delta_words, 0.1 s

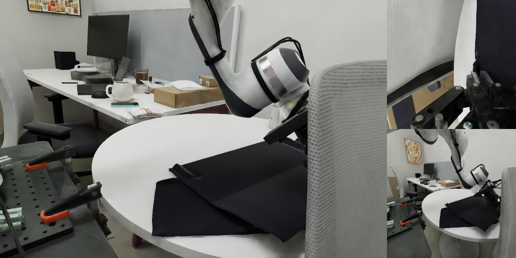R 342 278 476, 41 72 -57, -42 70 58, 9. Camera 345, 2 33 94, 100 -6 0

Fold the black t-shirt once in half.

R right 0 tipaway 0 open 22
